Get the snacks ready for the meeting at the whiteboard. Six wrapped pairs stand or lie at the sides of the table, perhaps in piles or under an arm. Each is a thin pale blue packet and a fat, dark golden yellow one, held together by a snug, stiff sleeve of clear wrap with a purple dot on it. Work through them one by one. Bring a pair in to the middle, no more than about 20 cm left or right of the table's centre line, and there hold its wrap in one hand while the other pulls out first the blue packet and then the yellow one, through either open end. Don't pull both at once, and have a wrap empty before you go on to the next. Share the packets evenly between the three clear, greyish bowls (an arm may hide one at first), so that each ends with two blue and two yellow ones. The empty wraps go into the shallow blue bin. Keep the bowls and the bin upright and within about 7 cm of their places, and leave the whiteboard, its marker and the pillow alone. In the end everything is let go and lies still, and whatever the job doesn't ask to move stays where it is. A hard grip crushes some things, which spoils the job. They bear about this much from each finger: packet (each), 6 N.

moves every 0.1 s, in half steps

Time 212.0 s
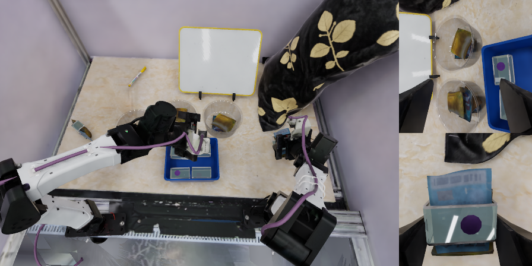C561 R578700351482552583597495524075 L499664342580550532494561421083

R424434542541438486490
R422434540543438488490
R420436536541438488490
R422438534542438490490
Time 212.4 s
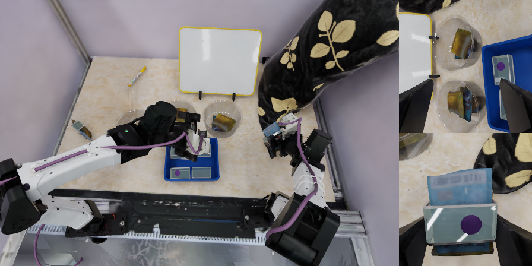C561 R569697354465544583589488544075 L499664342580550532494561421083

R419438530542438490490
R419436530542438490490
R419432530544438490490
R419428530546438490490
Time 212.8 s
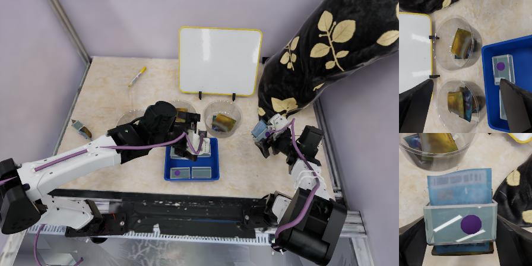C561 R557696356443537574573480566075 L499664342580550532494561421083

R421424532548438492490
R424418536550438492490
R422416536552438494490
R420420534552438494490
